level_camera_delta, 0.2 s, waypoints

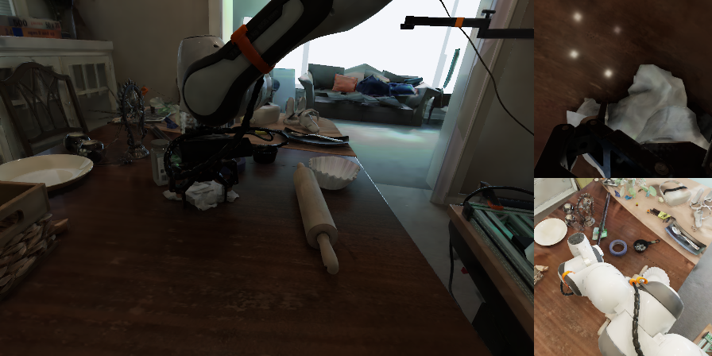R -122 334 584, 0 100 0, -92 0 -39, 88. Camera 326, 3 41 91, 100 -6 0

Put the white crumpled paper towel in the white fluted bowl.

R502498499501500499460
